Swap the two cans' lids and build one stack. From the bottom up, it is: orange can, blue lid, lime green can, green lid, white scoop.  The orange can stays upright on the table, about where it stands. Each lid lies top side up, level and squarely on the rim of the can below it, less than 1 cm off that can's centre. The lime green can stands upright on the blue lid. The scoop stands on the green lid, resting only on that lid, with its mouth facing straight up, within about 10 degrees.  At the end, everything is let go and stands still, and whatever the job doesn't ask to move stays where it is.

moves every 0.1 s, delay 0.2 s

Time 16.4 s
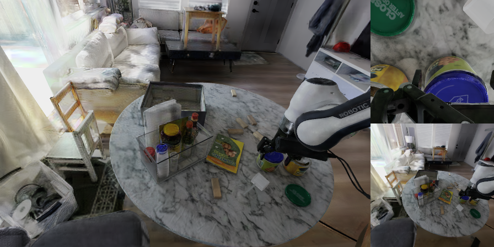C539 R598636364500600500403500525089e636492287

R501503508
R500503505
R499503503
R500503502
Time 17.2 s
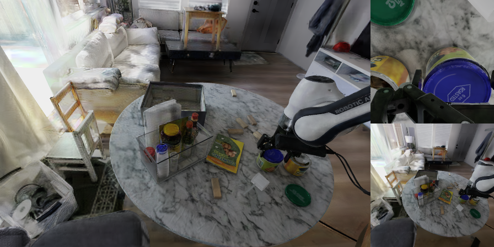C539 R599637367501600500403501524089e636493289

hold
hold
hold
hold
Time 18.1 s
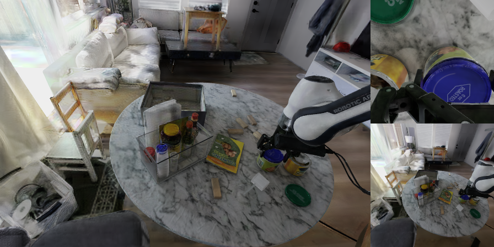C539 R598637368500600500403500524085e636493289

R500495498
R500488498
R501481498
R514474498499493500490
R528469498498486500490
R553473499496476500490
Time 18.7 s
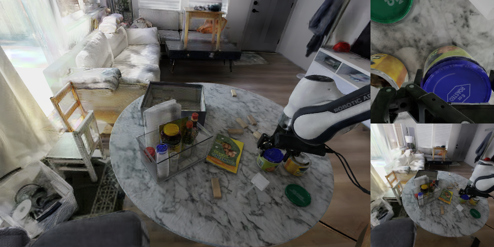C539 R599635368500600500403500523085e637493288

R572480498494468499490
R573489495494467499490
R566496493495470499490
R544500492497478499490
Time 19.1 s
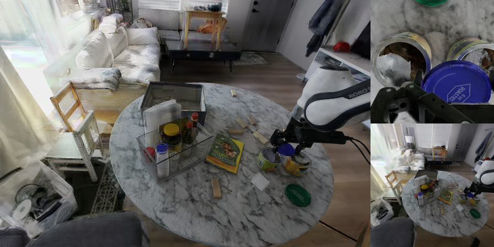C539 R616630371501600495400501496085e642490286

R526501491498484499490
R511499492499491499490
R504497493499495499490
R502496495500497499490
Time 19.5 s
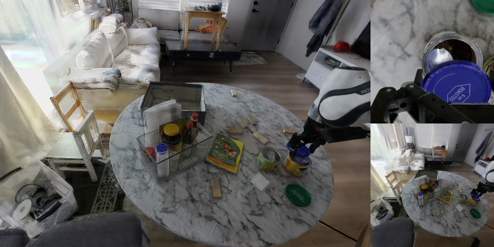C539 R627631370502600492403500478085e646490287

R502496495
R502496495
R502496495
R502496495
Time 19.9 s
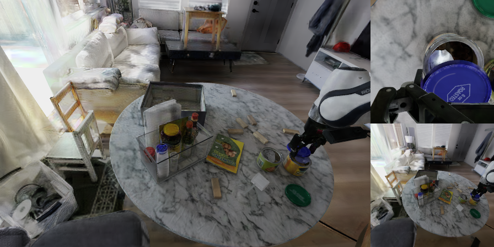C539 R627632370502600492403500476085e646490287

R502496496
R501496497
R500497498
hold
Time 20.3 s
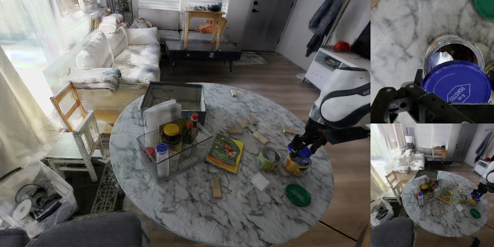C539 R628631369503600492403501475085e646489286

hold
hold
hold
hold
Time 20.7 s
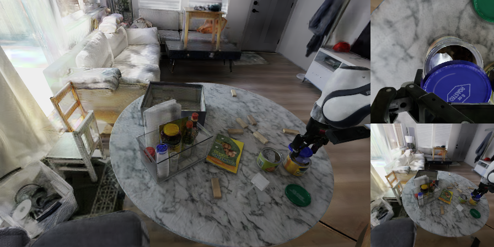C539 R628630369503600492403501474085e646489285

hold
hold
hold
hold
hold
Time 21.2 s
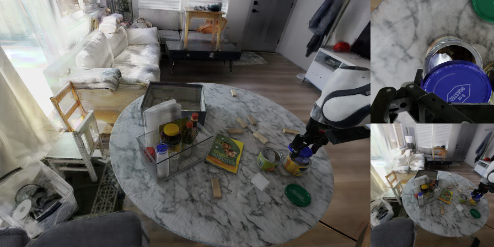C539 R628630369503600492403501475085e646489285

R501507497
R502513494
R502516492
R502516493
R501514496
R501512498
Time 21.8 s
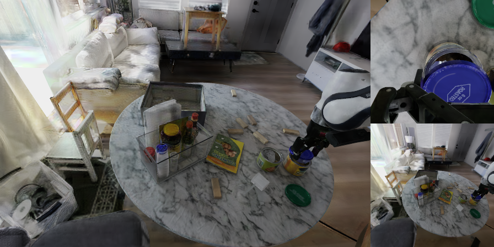C539 R629633365504599490403501475085e646489285

R500510499
R500508500
R500506502
R500505503
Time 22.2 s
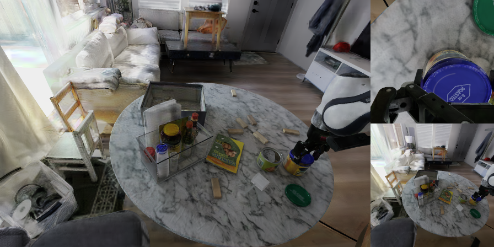C539 R629635363504599490403501475085e646489285

R499504504
R499504504
R499504504
R499504504
R500504503
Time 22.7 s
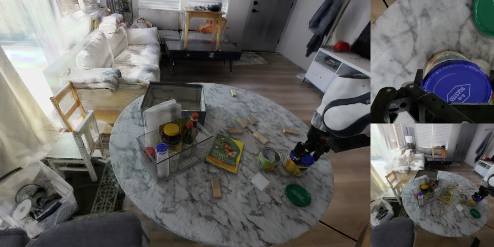C539 R629635363504599490403501475085e646489285

R500503502
R500502502
R500501502
hold
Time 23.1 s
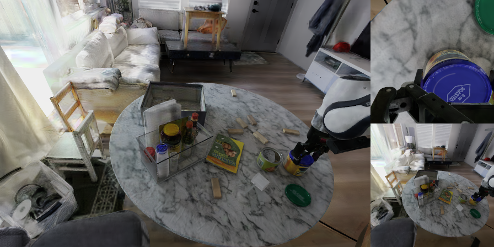C539 R629636364503600492403501475085e646489285

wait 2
R500499499
R501499497
R501499496
R501499496
R501499496
R501499496
R501499496500500500514
R501499496
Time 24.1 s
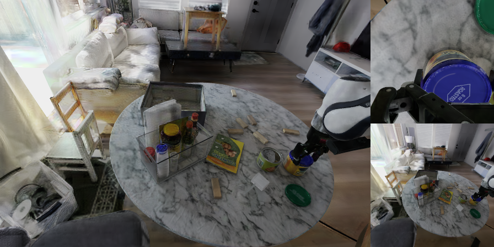C539 R629636364503600492403501475085e646489286

R502499492
R503498488
R503492487
R503486486
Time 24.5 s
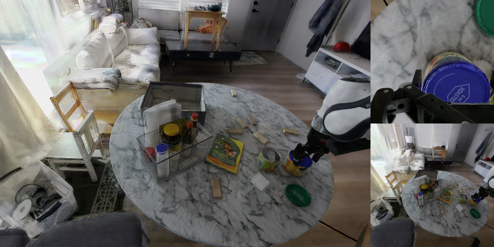C539 R630637362504600492403501475089e646489285

R502478491
R501471494
R491467498501499500500
R483464500500497500500
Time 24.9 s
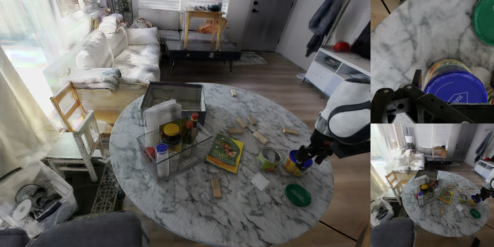C539 R630634360503600493403501475089e647488282

R464471504501494500460
R448480508501492500460
R435488512501491500460
R429494515501490500460
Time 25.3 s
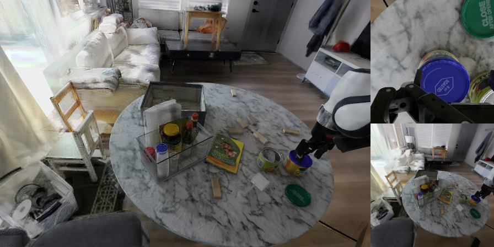C539 R622627361502600497404501471076e647486277

R432499518500490500460
R437502520500491500467
R449509519499492500476
R459515517499494499486
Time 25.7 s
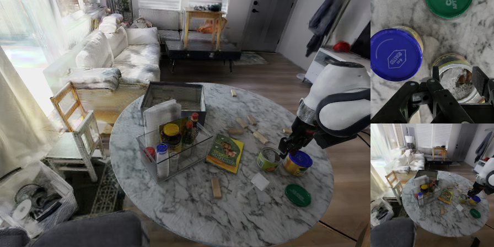C539 R601624364499600500408500461039e643487279

R474517514499496499495
R484518511
R491514510
R494509509
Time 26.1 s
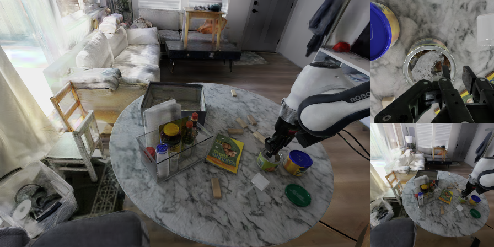C539 R592628366499600500410499457025e639490283

R494505508
R495503508
R495502507
R495502506
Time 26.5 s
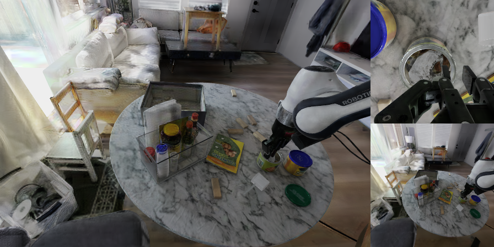C539 R592629366499600500410499457025e638491286

R497503503
R499502502
hold
hold
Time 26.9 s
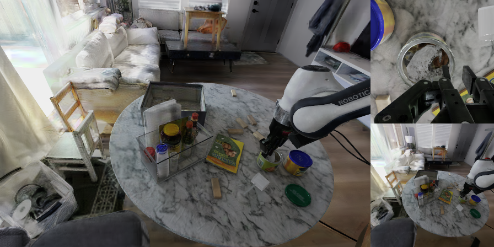C539 R590630368499600500410500456025e637492287

R502499499
R502499498
R501499498
R501499498
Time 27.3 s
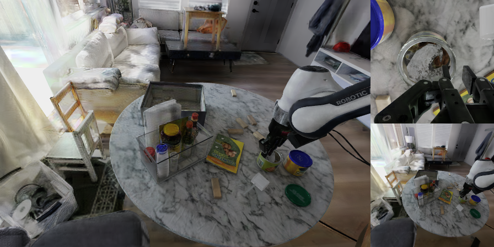C539 R590630368500600500410500456025e637492288

R501499498
R501499498
R501499498
R501503498
R501508497
R501515497
R501522498
R500525499
R499525502
R498519503
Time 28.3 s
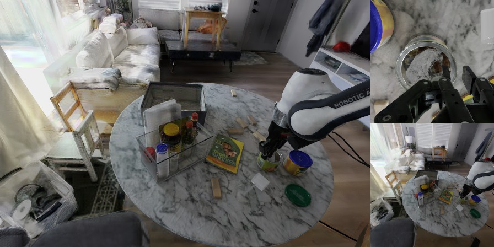C539 R591634367501600498410500456025e636493289

R497513504
R497507504
R497504505
R497503505502500501476
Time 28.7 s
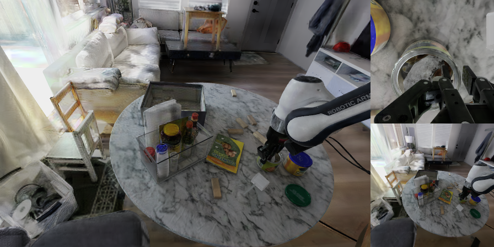C539 R591638366501600498410500456025e635495291

R497503505502500501476
R498503504502500501479
R498502503501500501489
R499500501500500500491
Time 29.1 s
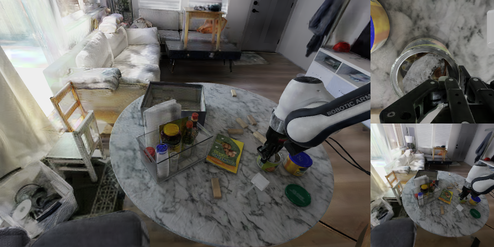C539 R591638367500600499410500456010e635495292

R500497500500500500491
R500486500500500500491
R500475500
R502452500
R505432497
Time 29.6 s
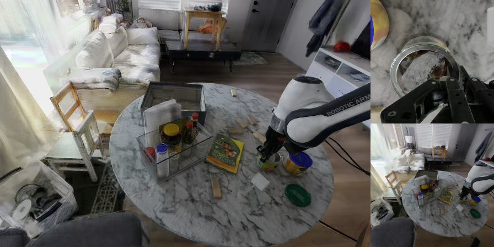C539 R590638368500600500410500456010e636494290

R519427493499504500491
R533429490499506500491
R552450487498510500491
R566470482497513500491
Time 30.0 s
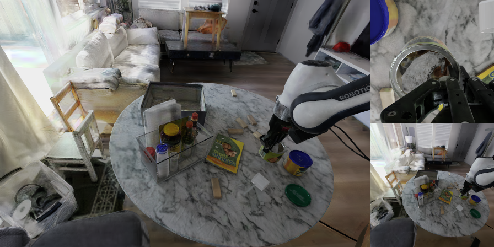C539 R592621371500600502409501458010e639490284

R565486480497513501491
R559493480497512501491
R543501481497508502491
R530507484498506502491
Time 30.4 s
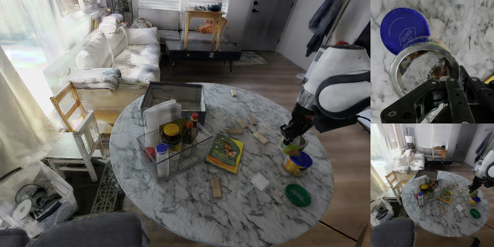C539 R609616371502600502405502468010e645486277

R515509487499503502491
R507509490
R501507493
R500505495
